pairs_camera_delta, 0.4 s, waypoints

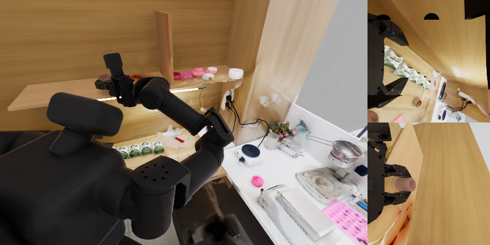R -348 -182 776, -67 -29 69, 74 -39 55, 45. L -429 108 1023, 53 13 84, 77 35 -54, 108. Camera 799, 0 -82 -58

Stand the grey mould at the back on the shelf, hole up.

R: position x=-8 y=+3 z=+10 rotation rx=-0.1 ry=-0.2 rz=+0.1 grip=-45
